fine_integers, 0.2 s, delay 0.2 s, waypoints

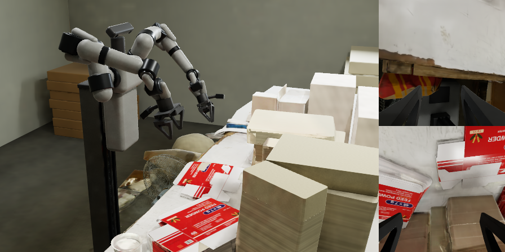R 354 -263 274, 29 9 -95, 3 99 10, 85. L 305 336 118, 49 -30 -82, 7 -92 38, 44. Camera 926 -1647 841, -33 88 -34, 94 35 0
35392,-26339,27386,623,28460,1341,8488,30488,33592,11847,26827,2309,6842,4403

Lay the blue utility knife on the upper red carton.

35409,-26320,27379,636,28467,1339,8640,34198,49200,10870,29712,325,7166,4495
